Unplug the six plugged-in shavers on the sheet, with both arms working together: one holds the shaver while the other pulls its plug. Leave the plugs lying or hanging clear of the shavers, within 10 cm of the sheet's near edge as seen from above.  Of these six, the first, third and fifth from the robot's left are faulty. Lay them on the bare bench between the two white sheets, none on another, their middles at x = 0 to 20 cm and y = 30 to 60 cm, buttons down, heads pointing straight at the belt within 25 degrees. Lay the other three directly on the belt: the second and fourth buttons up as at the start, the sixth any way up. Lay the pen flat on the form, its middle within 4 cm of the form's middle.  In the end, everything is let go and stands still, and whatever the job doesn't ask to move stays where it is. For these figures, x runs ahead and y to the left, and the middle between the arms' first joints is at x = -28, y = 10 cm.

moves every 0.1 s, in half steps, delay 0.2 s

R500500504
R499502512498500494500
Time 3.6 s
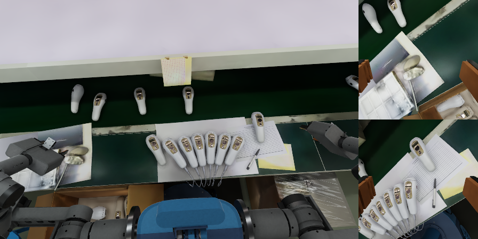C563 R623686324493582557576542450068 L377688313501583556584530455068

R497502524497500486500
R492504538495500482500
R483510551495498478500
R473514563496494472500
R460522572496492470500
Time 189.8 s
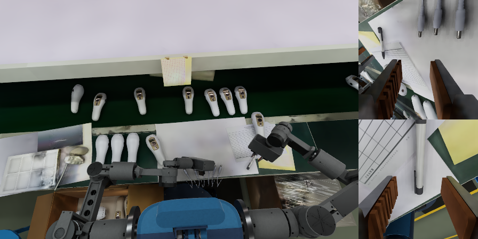C563 R596769321489598486580501440032 L536758313566573518426559533021

R494518494
R496516494
R498514496
R498514498502498500500
R498512498
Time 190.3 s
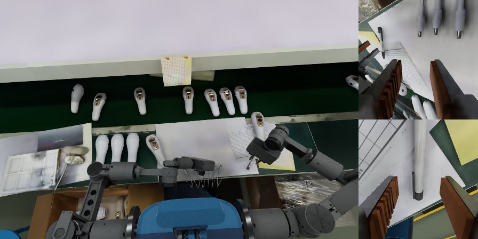C563 R595773320489598486581501441031 L536758313566573518426559533021

R498510496
R498510498
R500510498
R500508498
R498506500
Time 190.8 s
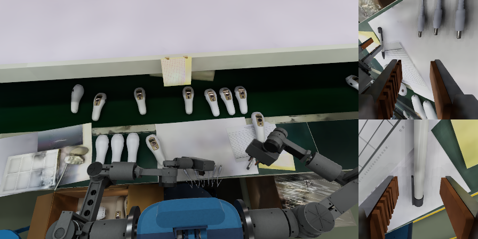C563 R594776319489598487581501441031 L536758313566573518426559533021

R500506500
R500506500
R500506500
R500506500
R500506500
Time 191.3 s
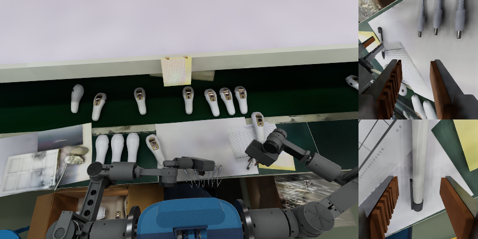C563 R594778319489598487581501441031 L536758313566573518426559533021

R500506500
R500504500
R500504500
R500504500
R500504500
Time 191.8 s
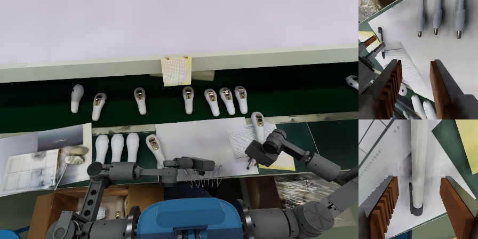C563 R594779319489598487581501441031 L536758313566573518426559533021

R500506500
R500506500
R500504500
hold
hold
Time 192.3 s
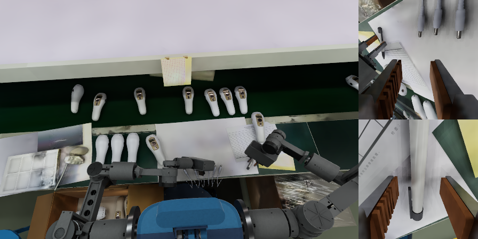C563 R594780319489598487581501441031 L536758313566573518426559533021

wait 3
R500502500500500500469
R500502500500500500469
R500500500500500500491
R500500500500500500491
R500500500500500500491
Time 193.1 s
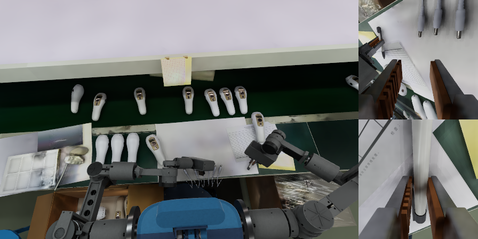C563 R594781319489598487581501441010 L536758313566573518426559533021

R500488500
R500476500
R500472500
R500472500
R500472502
R500484502
